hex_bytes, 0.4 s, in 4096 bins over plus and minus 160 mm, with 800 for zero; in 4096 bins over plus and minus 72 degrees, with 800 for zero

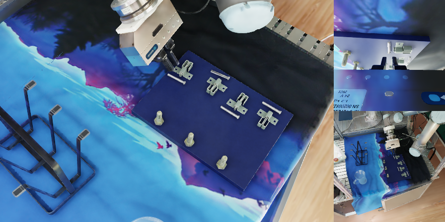R 49 662 496, 54 77 -34, 53 0 85, 12. Camera 725, 5 87 49, 100 -5 0

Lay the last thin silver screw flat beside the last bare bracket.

7998395CD7FF7F98006F1
